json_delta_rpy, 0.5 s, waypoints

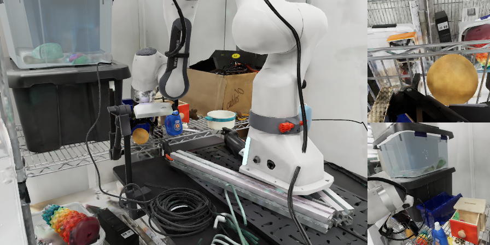R 559 137 30, 28 0 -96, 1 100 0, 88. Camera -555 552 457, 84 -46 -30, -48 -88 0

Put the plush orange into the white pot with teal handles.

{"arm": {"position": {"x": 1.5, "y": 0.4, "z": 0.2}, "rotation": {"roll": 0.2, "pitch": 0.4, "yaw": 0.3}, "grip": 0.54}}
